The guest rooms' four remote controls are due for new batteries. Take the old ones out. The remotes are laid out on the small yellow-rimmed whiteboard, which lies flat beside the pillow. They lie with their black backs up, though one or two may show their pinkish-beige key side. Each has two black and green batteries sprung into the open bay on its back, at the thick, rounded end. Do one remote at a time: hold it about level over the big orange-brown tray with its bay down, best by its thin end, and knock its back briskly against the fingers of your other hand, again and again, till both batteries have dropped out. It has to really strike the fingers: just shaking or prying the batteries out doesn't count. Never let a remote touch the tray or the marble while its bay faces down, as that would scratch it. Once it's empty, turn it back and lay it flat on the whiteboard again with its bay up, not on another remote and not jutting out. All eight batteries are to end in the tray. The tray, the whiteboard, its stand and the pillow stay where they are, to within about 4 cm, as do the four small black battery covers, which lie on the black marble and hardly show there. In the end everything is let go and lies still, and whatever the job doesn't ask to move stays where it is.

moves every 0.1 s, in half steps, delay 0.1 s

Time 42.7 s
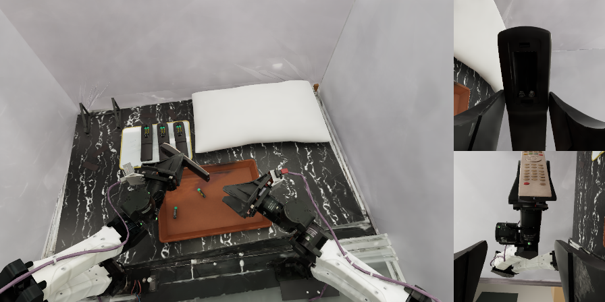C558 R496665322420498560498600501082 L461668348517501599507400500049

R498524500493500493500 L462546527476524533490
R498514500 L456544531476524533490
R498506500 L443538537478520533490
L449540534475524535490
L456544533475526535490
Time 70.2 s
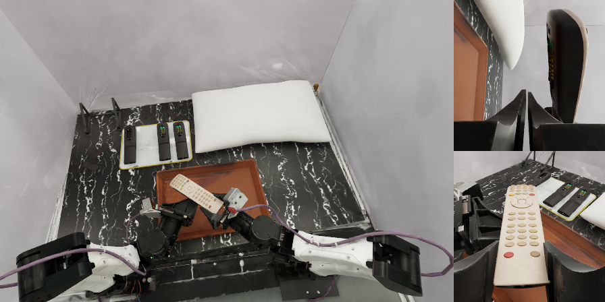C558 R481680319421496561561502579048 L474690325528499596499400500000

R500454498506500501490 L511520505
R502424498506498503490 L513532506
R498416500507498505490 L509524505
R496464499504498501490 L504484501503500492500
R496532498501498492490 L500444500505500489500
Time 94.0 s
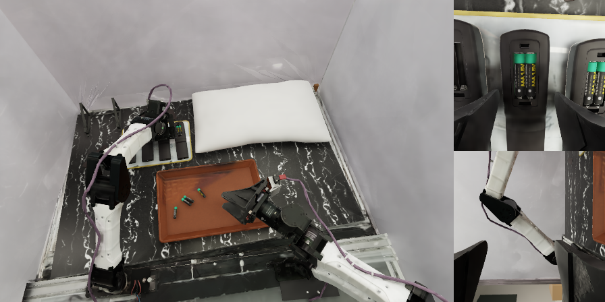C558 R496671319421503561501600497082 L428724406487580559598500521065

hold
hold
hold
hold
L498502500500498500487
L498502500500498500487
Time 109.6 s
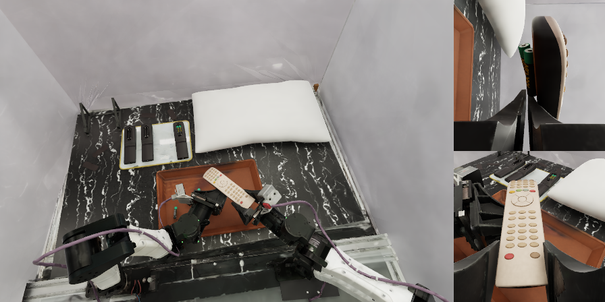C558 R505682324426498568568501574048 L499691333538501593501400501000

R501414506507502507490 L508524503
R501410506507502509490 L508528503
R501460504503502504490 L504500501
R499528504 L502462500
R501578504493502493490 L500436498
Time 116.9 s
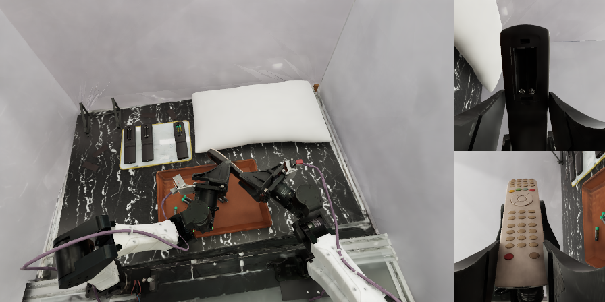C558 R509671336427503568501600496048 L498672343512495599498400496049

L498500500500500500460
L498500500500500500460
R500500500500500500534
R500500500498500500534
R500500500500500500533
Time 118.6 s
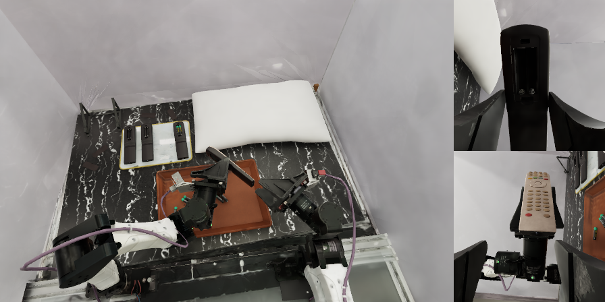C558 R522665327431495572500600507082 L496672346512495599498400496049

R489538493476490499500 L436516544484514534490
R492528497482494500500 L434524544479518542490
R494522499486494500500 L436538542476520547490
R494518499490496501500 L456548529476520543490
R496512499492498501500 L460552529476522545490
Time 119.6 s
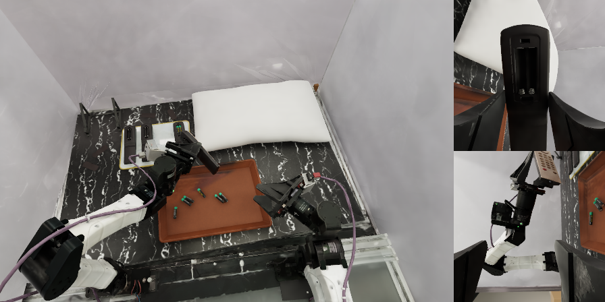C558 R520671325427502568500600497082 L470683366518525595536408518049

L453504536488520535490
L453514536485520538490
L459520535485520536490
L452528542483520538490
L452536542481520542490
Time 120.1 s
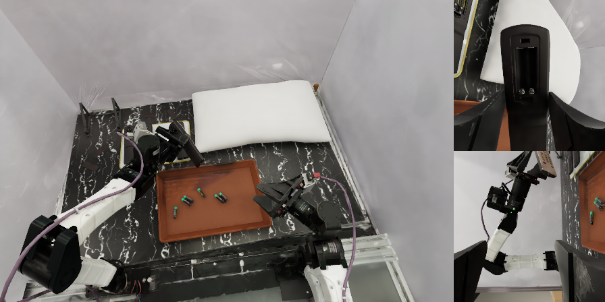C558 R520671325427502568500600496082 L458683375519537591553418522049

L459528537483520536490
L456530541483520540490
L456534543480522544490
L469528534483518536490
L465534536483518538490
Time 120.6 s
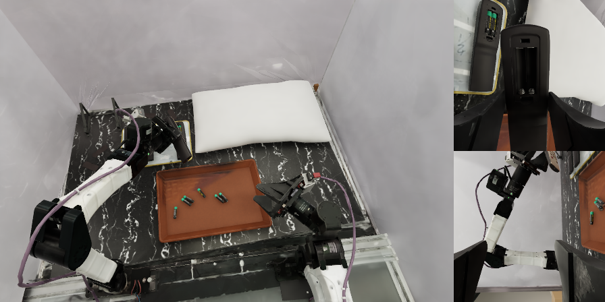C558 R520670325427502568500600496082 L448689384518551584570433526049

L463542534481520542490
L458546547478522548490
L451550556475520551490
L447554550473520555490
L446556546473522557490
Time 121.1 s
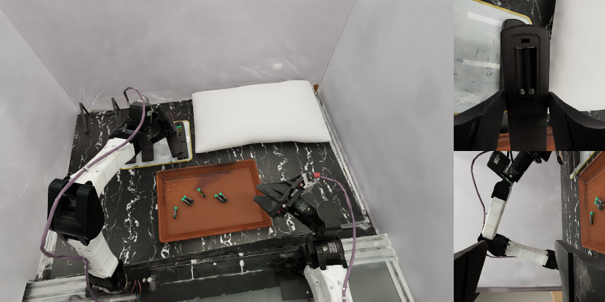C558 R520670325427502568500600497082 L441695394512564576585454525049

L442556541473520557490
L439558539472520559490
L444564529473516555490
L449568518476514549490
L462574501479510540490
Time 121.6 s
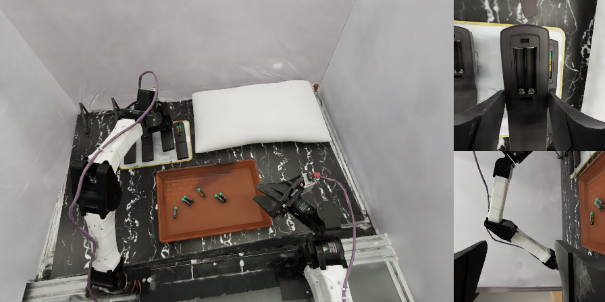C558 R520670325427502568500600497082 L434705405501575566597482519049

L470568494484508530490
L480550495491504521490
L486538498496504516490
L490534501500502512490
L492540499501502510490
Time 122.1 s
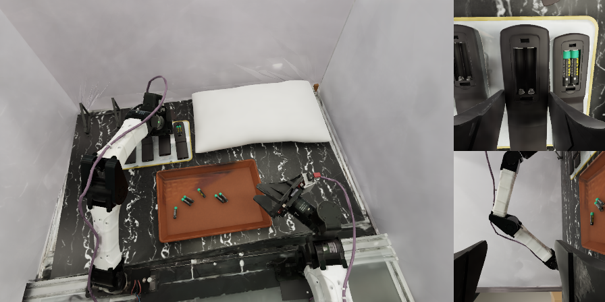C558 R520670325427502568500600497082 L430714405495580560599495515049

L492542497499500510490
L494538499499500508490
L494532503501500508490
L494534501501500508490
L494538499499500508490
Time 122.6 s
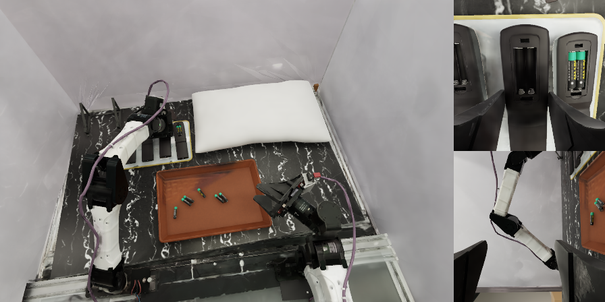C558 R520670325427502568500600497082 L430719405494580560599496515049

L494536499499500508490
L494530499499500508490
L494524497499500508490
L494518497499500508490
L494518497499500508490
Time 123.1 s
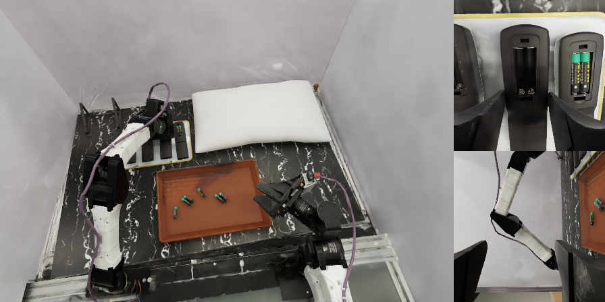C558 R520670325427502568500600497082 L430721405494580560599496515049

L495516495497500508490
L497514496497500506490
L501508496
L500502498
hold
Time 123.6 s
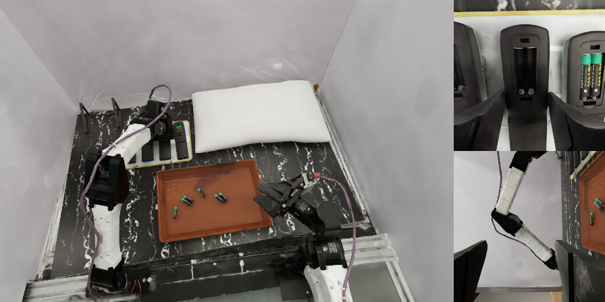C558 R520670325427502568500600497082 L429724405491580559599499516049

hold
L500498500500500500517
L500498498500500500517
L500498500500500500516
hold
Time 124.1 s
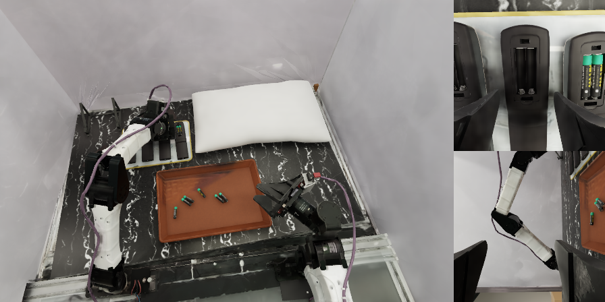C558 R520670325427502568500600497082 L428724405491580560599500516064

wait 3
L503452494
L501406492
L504372486
L510344487
L534374490506498499500
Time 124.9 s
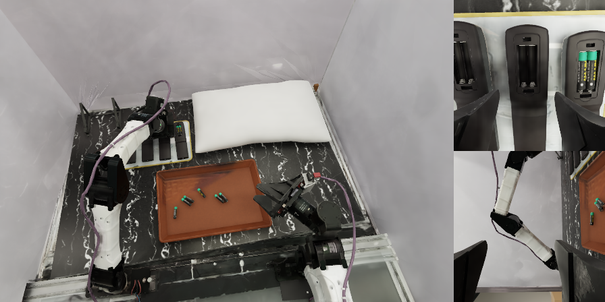C558 R520670325427502568500600497082 L428717405490581558599500516065

L553412493506494499500
L565444496508492499500
L563470498506490499500
L546490502502488498500
L529496508502486498500
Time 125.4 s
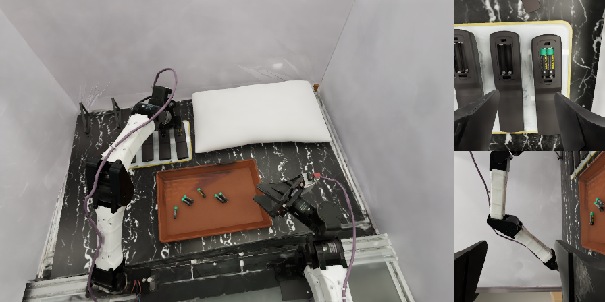C558 R520670325427502568500600497082 L438704405491578562599500515065

L523500509502488498500
L516500504500488498500
L516496504502488498500
L517492506502490498500
L522494503502492498500
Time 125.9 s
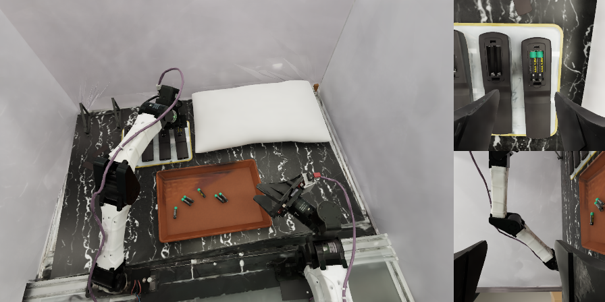C558 R520670325427502568500600497082 L442705407488577562598500519065

L520494503502492498500
L516498502500492498500
L508496501500492498500
L506496503502494498500
L502496498
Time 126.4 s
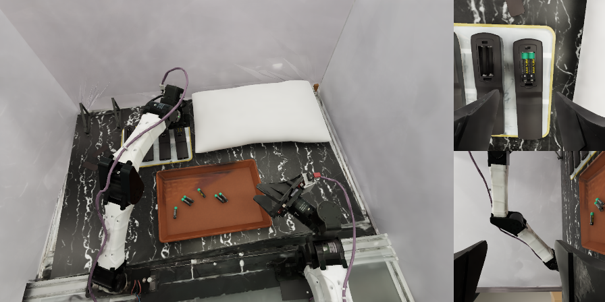C558 R520670325427502568500600497082 L445705407487577563598500520065

L502496498
L502496498
L502496498
L502496498
L502496498
L502496498
hold
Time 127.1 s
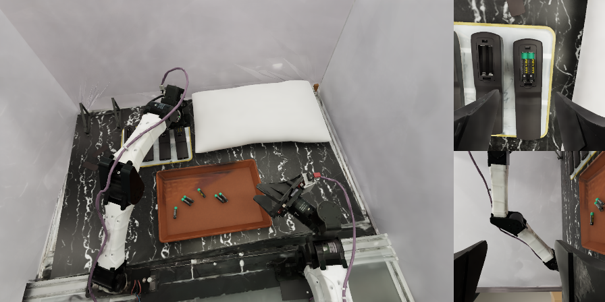C558 R520670325427502568500600497082 L445705407486576563598499522065

hold
hold
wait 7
L500526500
L500550502
L501562504
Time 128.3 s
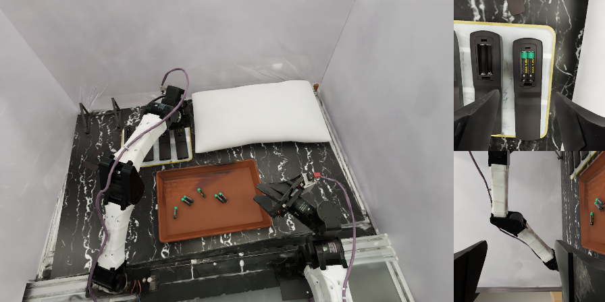C558 R520670325427502568500600497082 L445708407486577562597500523065

L505544511
L507522521513500496500
L509512523513498496500
L507506521512500498500
L507498521510500497500
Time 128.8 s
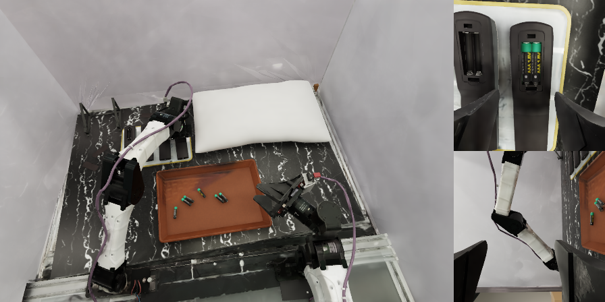C558 R520670325427502568500600497082 L445719405485579559597502523065

L506504517508500497500
L506506513506500497500
L506512513506500497500
L505514511
L505512511
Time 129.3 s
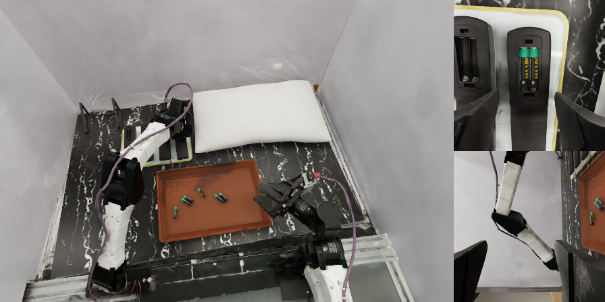C558 R520670325427502568500600497082 L445721406485578561597501523065

L505510511
L505508511
L505504509
L505502511
L505502509
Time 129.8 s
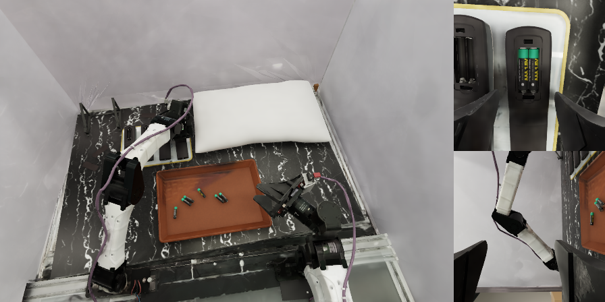C558 R520670325427502568500600497082 L445722406485578561597501523065

L505502509
L503502506
L503504504
L502506502
L500506500
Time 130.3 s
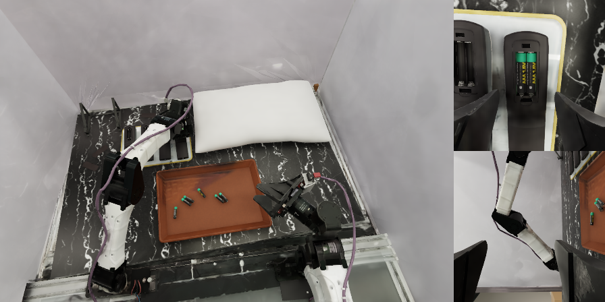C558 R520670325427502568500600497082 L445722407486576563597499523065

L500508498
L500508498
L500508498
L500506498
L500506498
L500506498
L500506498
L500506498
L500506498
L500506498
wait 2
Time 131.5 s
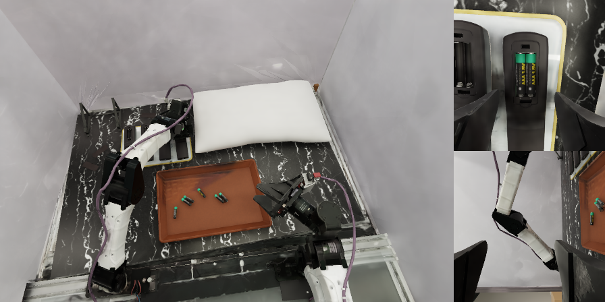C558 R520670325427502568500600497082 L446722407486576563597499523065

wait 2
L500504500500500500493
L500510500500500500493
L500510500500500500489
L500510500500500500494
L502506500
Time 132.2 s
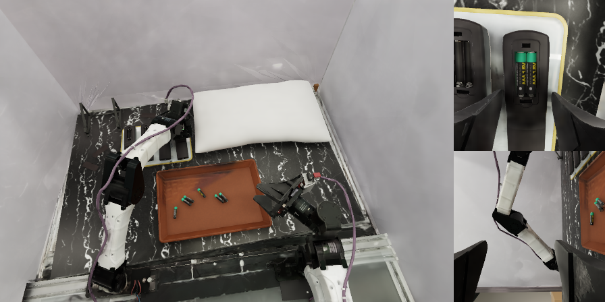C558 R520670325427502568500600497082 L445723407486577562597500523055

hold
hold
hold
L502498502502500500495
L500498502500500500495
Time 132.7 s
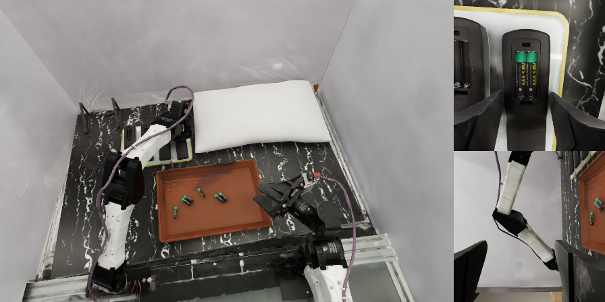C558 R520670325427502568500600497082 L445724407486577563597499523053

hold
hold
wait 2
L500498500500500500495
L500498500500500500495
L500498500500500500495
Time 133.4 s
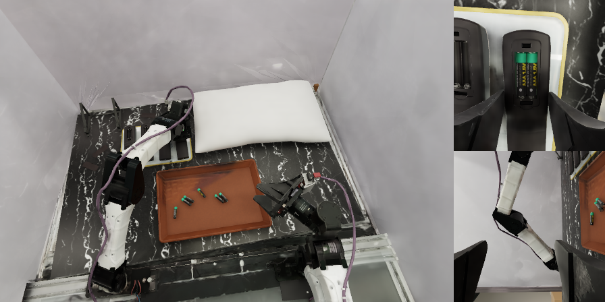C558 R520670325427502568500600497082 L445724407486577563597499523049

L500498500500500500505
hold
R496500501 L500468500500500500490
R494500503 L500438500
R493500505 L500422500
R491498507 L504400497507498495490
R493498511 L508394487507496491490
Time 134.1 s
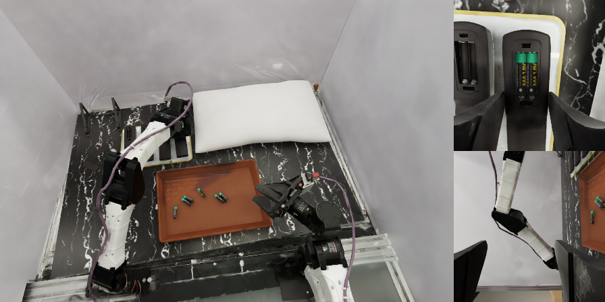C558 R519670325426502568500600497082 L446719408485577562597500523049

R493496509 L506412483505496493490
R493494511 L518390472516494482490
R493492511 L526368469528490473490
R495492509 L534360452537486462490
R499492508 L542358453544482453490
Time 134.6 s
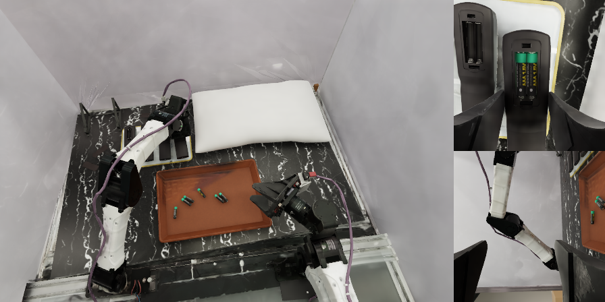C558 R517671325426503567500600495082 L447713401487579559596496527049

R501490508506504501500 L548370456549480448490
R501490506 L551382460549480446490
R501490504 L551390462549478446490
R500494502 L551390462549478444490
L549386462549478444490
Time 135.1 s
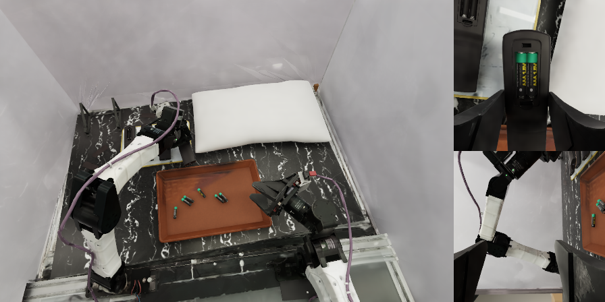C558 R517670326427502569500600497082 L454701387497570571589470534049

L547382462550476442490
L545384461551474444490
L546390457551472444490
L546400455549472444490
L546406453549472444490
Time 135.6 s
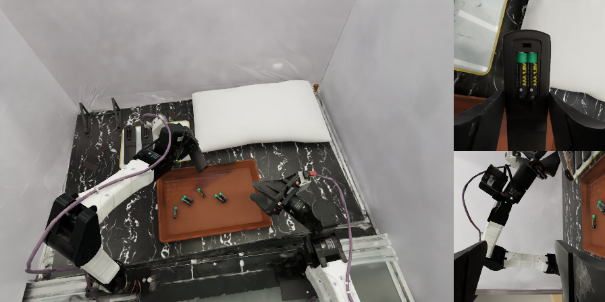C558 R517670326427501569500600498082 L464693375506556583573441535049

L544408455548470444490
L542408455548468442490
L540406455548468440490
L536406452548468440490
L533408450548466440490
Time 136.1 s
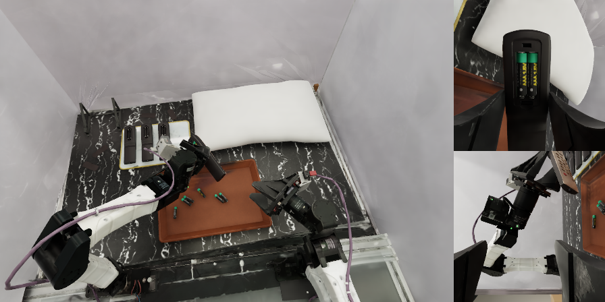C558 R517670326427501569500600498082 L477688363509538592552419529049

L529406449548466438490
L527408447546466437490
L523410446545464435490
L521416446543464435490
L521432444540464439490
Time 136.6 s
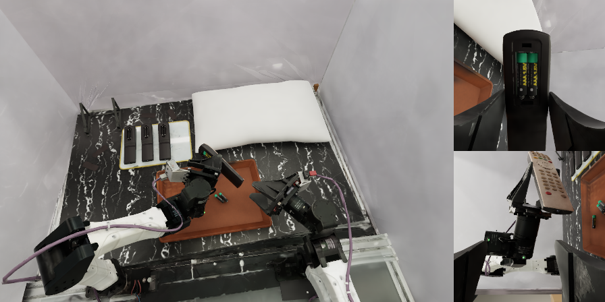C558 R517670326427501569500600498082 L490679351506515599524404514049

R484500516 L501454464528470453490
R468500530 L482464484518476466490
R470498530 L466466500511482477490
R473490537 L465472508508484483490
R481474536512508503500 L471482504505490489490
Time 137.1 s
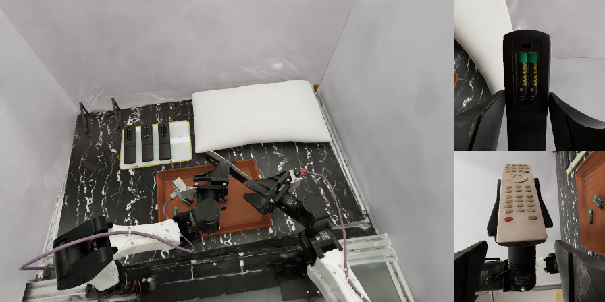C558 R512674329425508565502600491082 L496674344498502600504400502049

R479466536515506506500 L475486505505492493490
R478464529513504506500 L479490503503494494490
R484464528513506506500 L485490504
R491456521515506506500 L492490501
R492454517515504506500 L498490498
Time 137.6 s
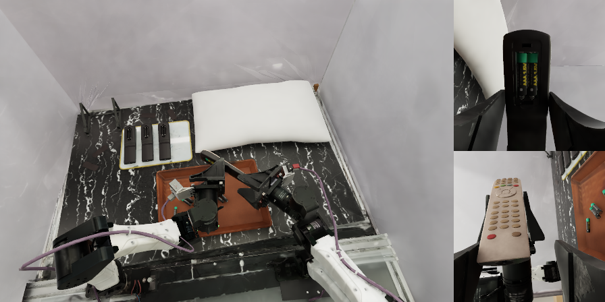C558 R508676334426509567503599490082 L493673345493501600500400501049

R492460517513504506500 L500492498
R490466517511502505500 L502494498
R488468517509502505500
R492470515509502505500 L504502499
R495470511508502503500 L504500499
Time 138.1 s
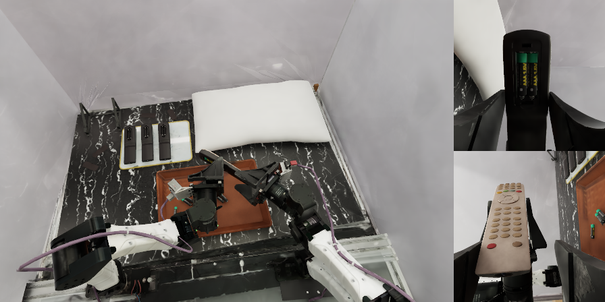C558 R505675337426507567502600492082 L492672345493500600499400500049

R499470508509502505500 L504500499
R499470506508502503500
R499472504508502503500
R499474504508502503500 L504502499
R500478502506502503500 L504502499
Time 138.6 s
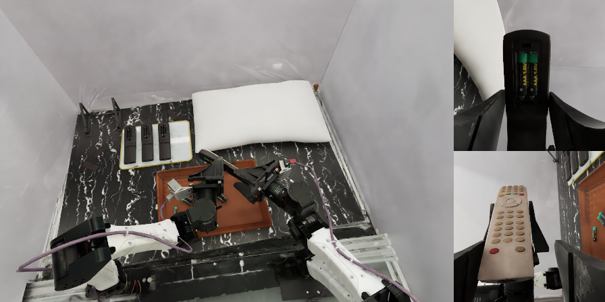C558 R505673338427506568502600494082 L492672345493500600499400500049

R502486500 L504502501
R502490500
R502494498
R500496498
hold
